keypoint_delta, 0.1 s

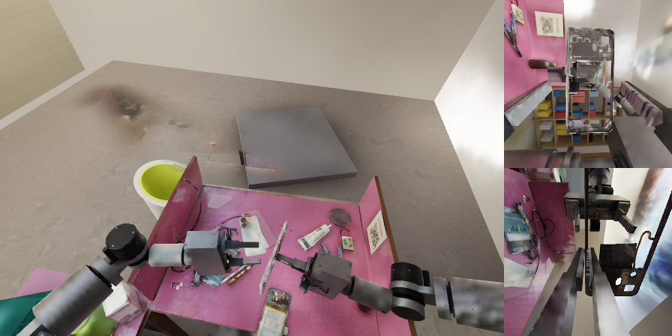R 65 590 246, -92 -1 39, 1 -100 -2, 3. L 0 561 245, 100 -6 -1, -6 -100 4, 78. Base. Camera 847, -1 73 68, 100 1 0

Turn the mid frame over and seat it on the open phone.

R500500500500496500499505500 L490496494492486532502494528 B500500500
